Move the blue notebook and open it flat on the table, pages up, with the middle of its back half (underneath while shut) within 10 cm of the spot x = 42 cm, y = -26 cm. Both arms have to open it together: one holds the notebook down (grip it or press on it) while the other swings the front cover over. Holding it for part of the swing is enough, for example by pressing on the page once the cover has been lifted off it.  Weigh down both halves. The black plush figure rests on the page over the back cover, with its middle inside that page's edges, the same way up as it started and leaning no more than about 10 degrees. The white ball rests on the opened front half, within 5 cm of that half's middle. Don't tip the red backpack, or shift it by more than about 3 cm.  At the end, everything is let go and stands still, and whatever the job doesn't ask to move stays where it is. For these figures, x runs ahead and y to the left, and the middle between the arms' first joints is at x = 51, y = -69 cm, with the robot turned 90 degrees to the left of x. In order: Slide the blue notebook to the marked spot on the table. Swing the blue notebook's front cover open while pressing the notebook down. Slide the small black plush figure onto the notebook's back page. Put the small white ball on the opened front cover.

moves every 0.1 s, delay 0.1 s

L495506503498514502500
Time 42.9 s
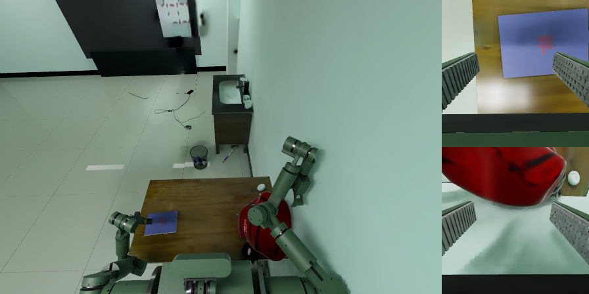C547 R581715362502600501495499600087e543685333 L368787359499595530600500503087e364770301

L491512507495527504500
L487516507494532505495
L485517508494536506495
L484517508494536506494
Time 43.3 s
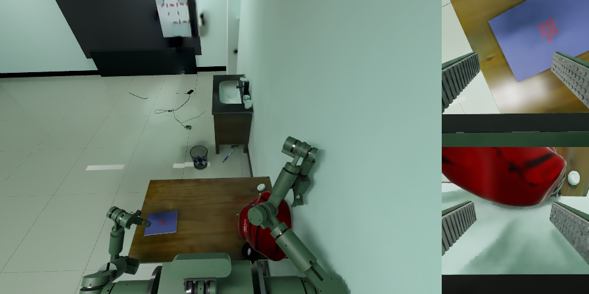C547 R581715362502600501495499600087e543685333 L365792362504597522592505461084e354767300

L485517509494536506500
L485517509494536506500
L484516508493536506500
L485516508493536506495
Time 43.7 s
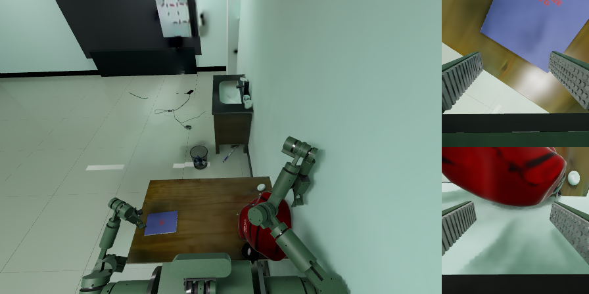C547 R581715362502600501495499600087e543685333 L359800365505599509555505416080e340760301

L486517509494536506495
L489519506496523504500
L493520503498511502500
L497521500499505501500
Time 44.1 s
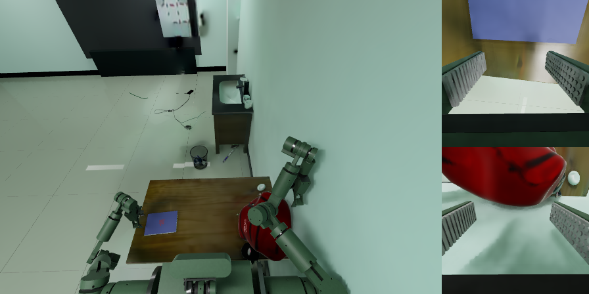C547 R581715362502600501495499600087e543685333 L354808368500600501514501401074e334753304

L499520499
L500511499
L500503499
hold
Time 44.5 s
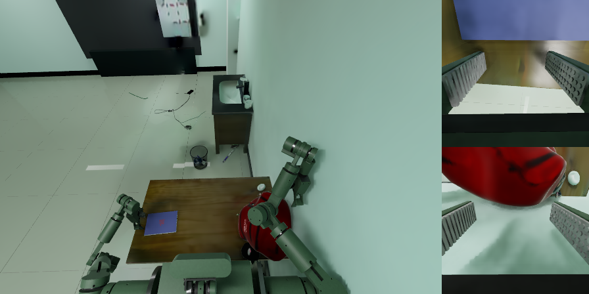C547 R581715362502600501495499600087e543685333 L353814368500600500512500401074e334754302

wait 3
L500502500
L500503500
L500502500
L500502500
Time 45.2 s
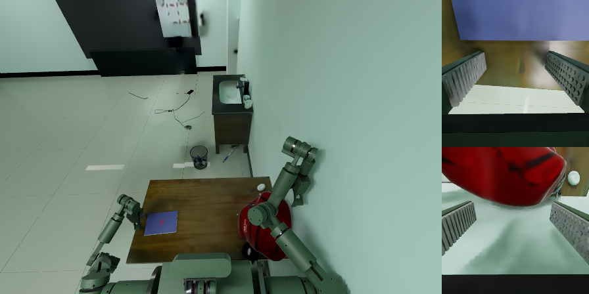C547 R581715362502600501495499600087e543685333 L353815368500600500512500401074e334755302

L500502500
L500502500
L500503500
L500500500
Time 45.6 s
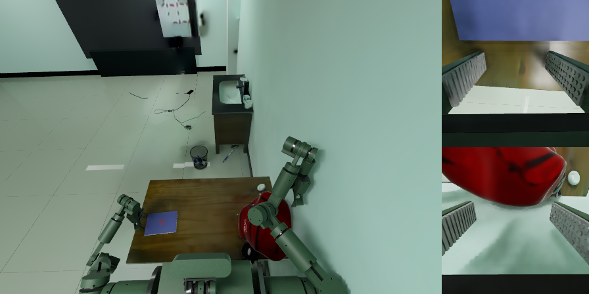C547 R581715362502600501495499600087e543685333 L353816368500600500512500401075e334755302

L500500500
L500503502
hold
hold
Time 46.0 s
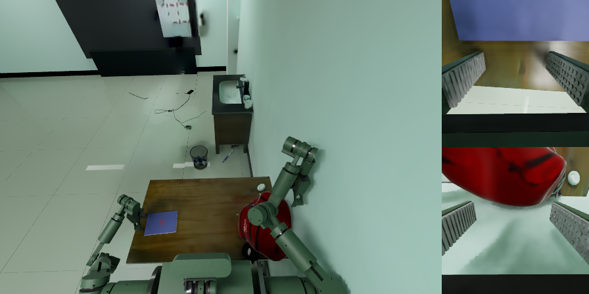C547 R581715362502600501495499600087e543685333 L353816368500600500512500401076e334755302

L506500500
L513500501
L524500502500505500500
L533500503500509500500
L538500502500510499500
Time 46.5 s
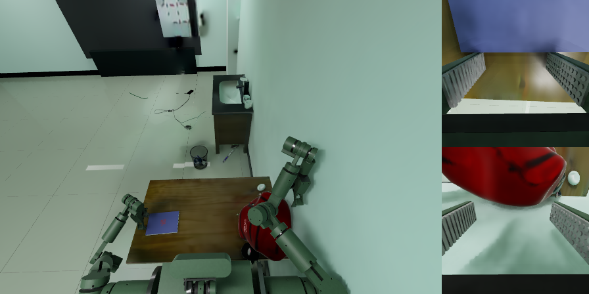C547 R581715362502600501495499600087e543685333 L361816369499600500507500400076e337756304

L540500500500510499500
L540500497500509500500
L500500500500500500500
L500500500500500500500
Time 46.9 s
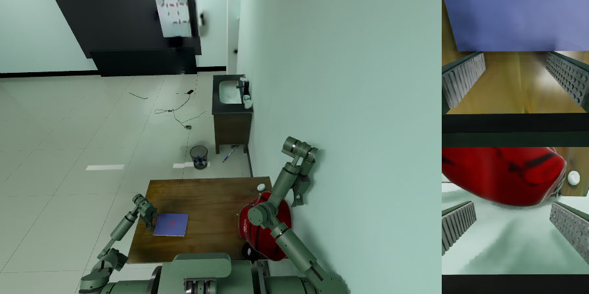C547 R581715362502600501495499600087e543685333 L372816369500600500497500400076e343757308

L516502497500504501500
L508500500
L500502500
L496501500
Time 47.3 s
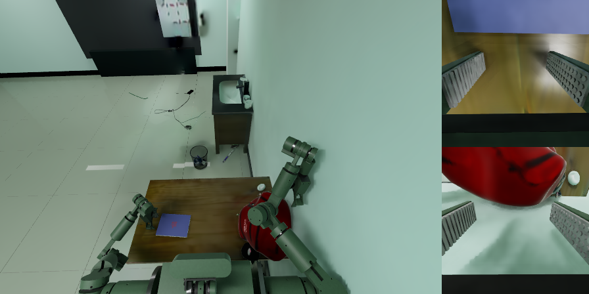C547 R581715362502600501495499600087e543685333 L374816369499600500496500400076e343757308

hold
hold
hold
L508499501
L516499502500502500500
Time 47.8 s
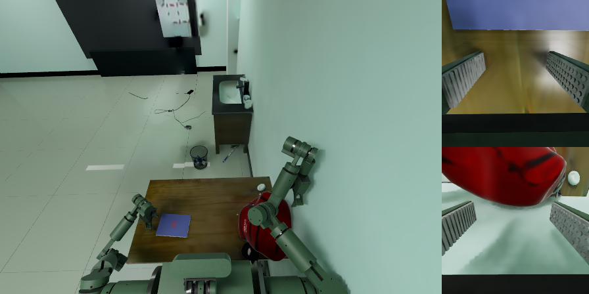C547 R581715362502600501495499600087e543685333 L374816369499600500495500400076e343757308

L524499501500504499500
L528499499500505500500
L532500496500506500500
L536500493500506500500
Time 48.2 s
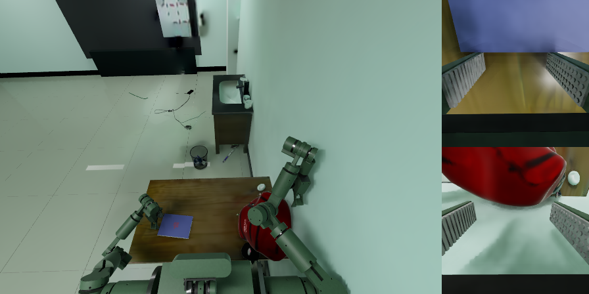C547 R581715362502600501495499600087e543685333 L385816369500600500489500401076e349758311

L536500491500505500500
L535499489500504500500
L534499487
L534500486
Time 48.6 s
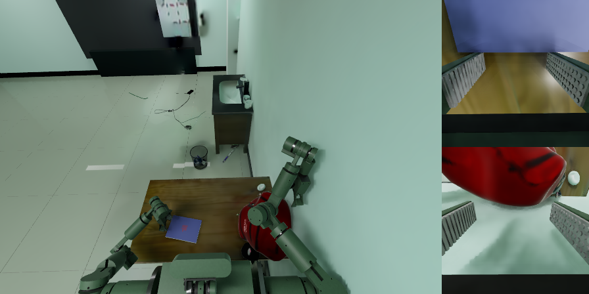C547 R581715362502600501495499600087e543685333 L400816365499600500482500402076e358760313

L534500484
L533500482500498499500
L532500481500496499500
L532501481500496500500
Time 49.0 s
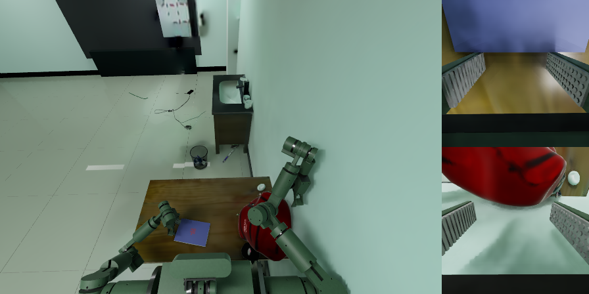C547 R581715362502600501495499600087e543685333 L415816358500600500484500401076e367763313

L527501484500496500500
L522500487500496500500
L512500493
L503500498
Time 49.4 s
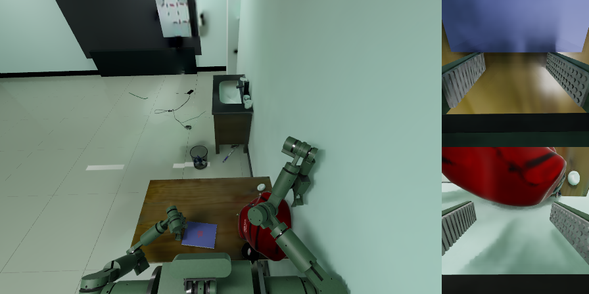C547 R581715362502600501495499600087e543685333 L425816352500600500489500401076e375765312

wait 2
R500500501e500500500
R501500503499499499500e500498500
R502499506499497498500e501497500
R502498510499495498500e502495500
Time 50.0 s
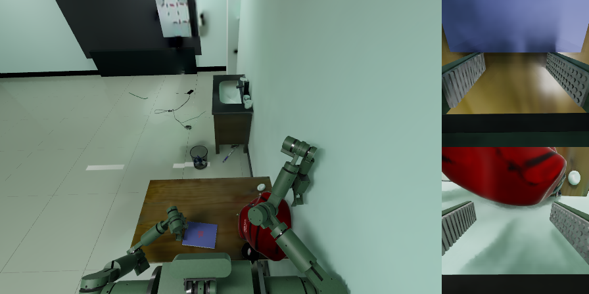C547 R581715363503600500494500600087e543685333 L426816352500600500490500401076e376765312

R501499513498494498500e502493499
R500499516498493497500e502492499
R499499519498492497500e502491498
R496500522497491497500e503489498
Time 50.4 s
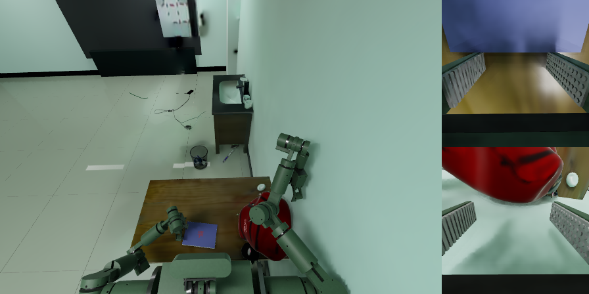C547 R581715369507600498484503599087e543682333 L426816352500600500490500401076e376765312

R493501524498489497500e503488498
R489502525498487498500e503488497
R484503526498486498500e504486497
R479504526499485499500e503486496
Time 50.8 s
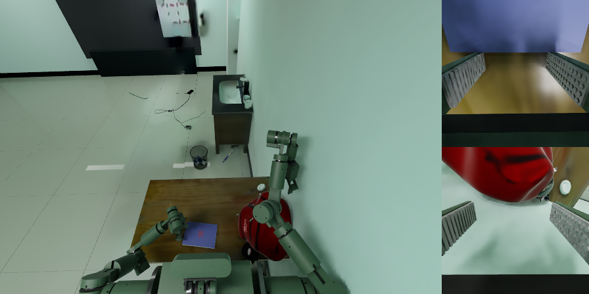C547 R577716380512599496466507594087e545677331 L426816352500600500490500401076e376765312

R472505526499484500500e504485496
R466506524499483500500e504485495
R460506520500483501500e503485494
R453506516500482502500e503485494
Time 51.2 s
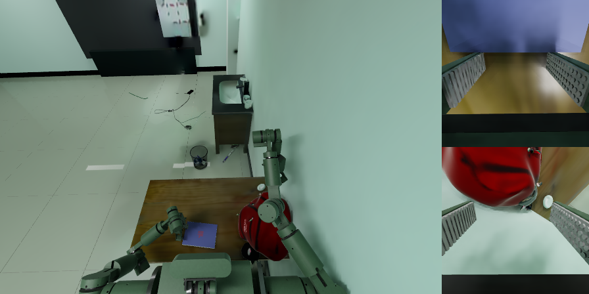C547 R563718391513599499444508582087e547670329 L426816352500600500490500401076e376765312

R448507511500481502500e504484494
R445507505500481503500e503484493
R440506498500481504500e504485493
R439505491500482504500e503485492
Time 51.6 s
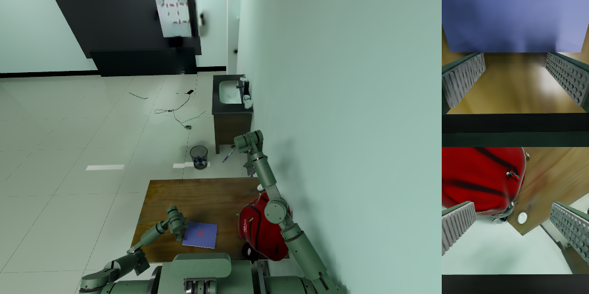C547 R539722395509600502422506562087e547664326 L426816352500600500490500401076e376765312

R436503484500481505500e502486492
R438503478500482505500e502485491
R441503472500483504500e509480491
R444503467500483504500e521473493
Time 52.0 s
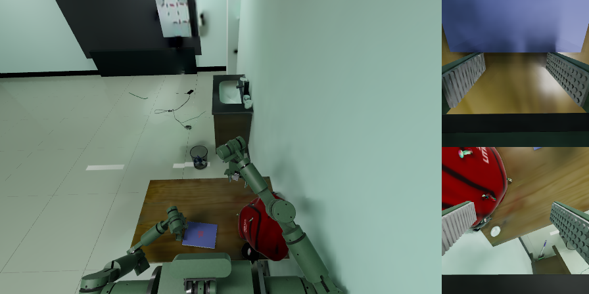C547 R513723387501600503408500538087e543661321 L426816352500600500490500401076e376765312

R446504460499484504500e550465506
R442501453498482505500e564461513
R443502444498480505500e573462520
R446502441498480504500e581466529
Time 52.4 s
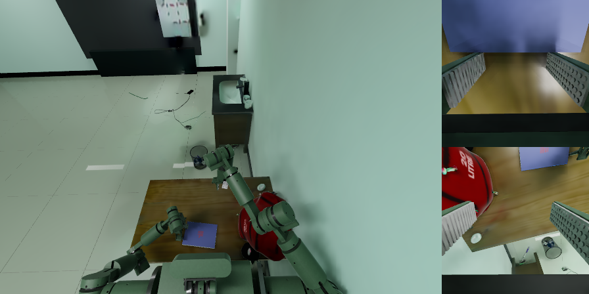C547 R497724376496600503403495523087e531657309 L426816352500600500490500401076e376765312

R450502438498479503500e586475539
R457501443499481502500e587486550
R474500461499488502500e588500566
R488500480499494501500e589509580
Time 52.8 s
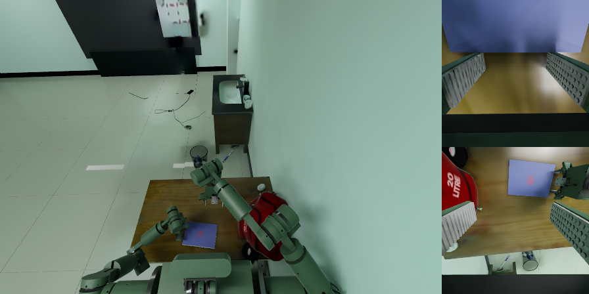C547 R481725355491600500400491501087e530646296 L426816352500600500490500401076e376765312

R494500491e589513587
R497500497e590514590
Re591514592
Re591514592
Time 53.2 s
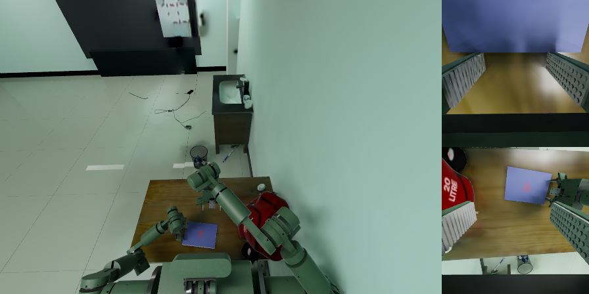C547 R479725351491600499400491498087e529645293 L426816352500600500490500401076e376765312

Re591514592
Re591514592
R499499501e501499500
R498497505500502502500e501501502
R496494510500504503500e502502506
R494490515500505504500e502505511
R492488518500506505500e502507514
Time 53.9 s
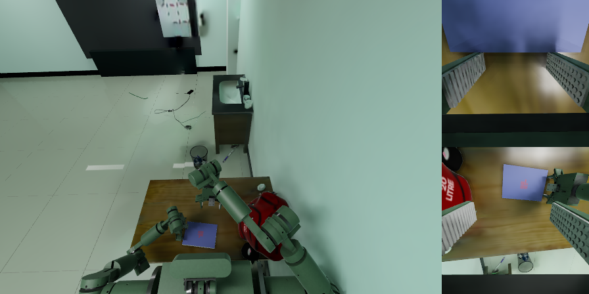C547 R477723354488599499401488502087e530646295 L426816352500600500490500401076e376765312

R492486521500507506500e502509516
R492485523500508507500e502512519
R493485524501508506500e503514521
R493486524501507506500e504517524
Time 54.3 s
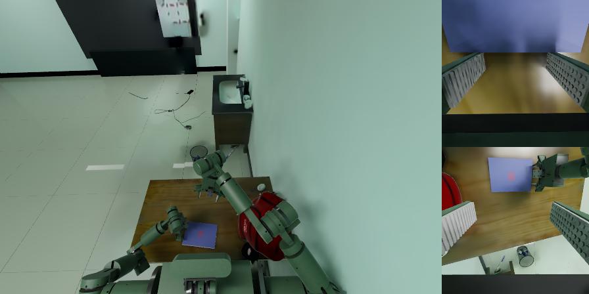C547 R473716364478598501403478513087e530651303 L426816352500600500490500401076e376765312

R493488521500506505500e505520526
R495491519500505504500e505523528
R493495514500503504500e505523524
R495499508500502502500e505525522
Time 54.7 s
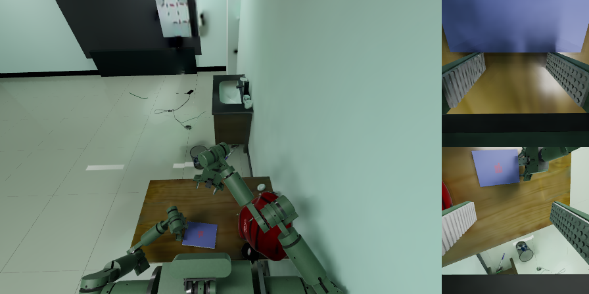C547 R470711372471596504407471521087e532659313 L426816352500600500490500401076e376765312

R496504503e504528522
R497509497e503535524
R502516492500498497500e497544523
R497520485499496498500e503535518
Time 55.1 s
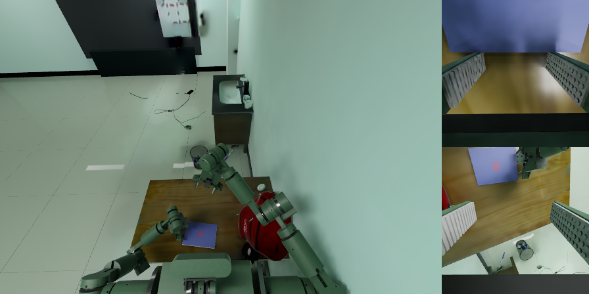C547 R468713372471596504407471522087e535670323 L426816352500600500490500401076e376765312

R500524480499495496500e506530515
R504527477499494495500e506530513
R506529475499493494500e506528511
R507529474499493493500e505526508
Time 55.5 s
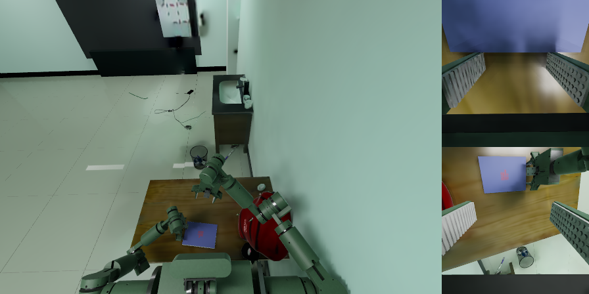C547 R469724362477597500404477515087e537684329 L426816352500600500490500401076e376765312

R509528474500493493500e505524507
R509526474499493494500e506523506
R509523477499494495500e504520505
R509518482500495496500e504516503
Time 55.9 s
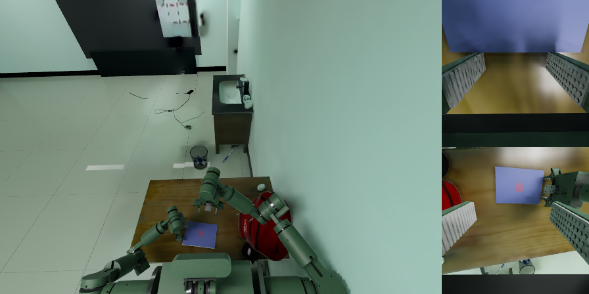C547 R473735351486599497401487505087e539694332 L426816352500600500490500401076e376765312

R507514487500496497500e503511502
R504508492e501506501
R502503497e500502500
hold
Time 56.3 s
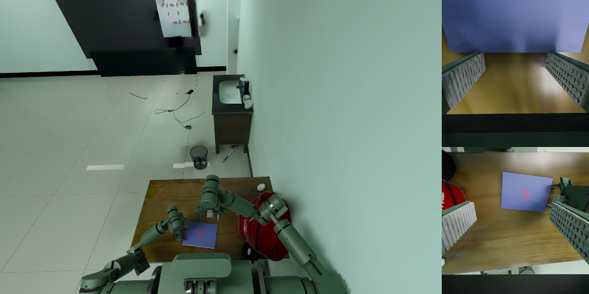C547 R476740346490599497401490501087e540698333 L426816352500600500490500401076e376765312

hold
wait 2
Re508488504
Re518477507
R502499502e519472506
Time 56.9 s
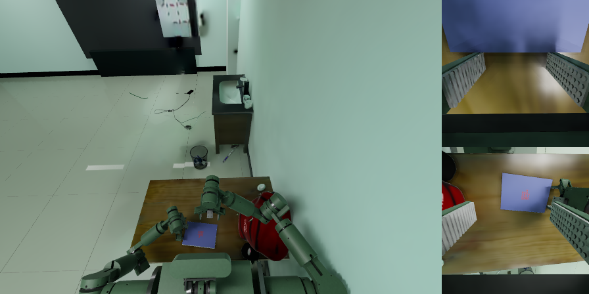C547 R475740346490599496401490500087e543696334 L426816352500600500490500401076e376765312

Re519468504
R502500503e520463502
R503500504e521459499
R503499502e519456496
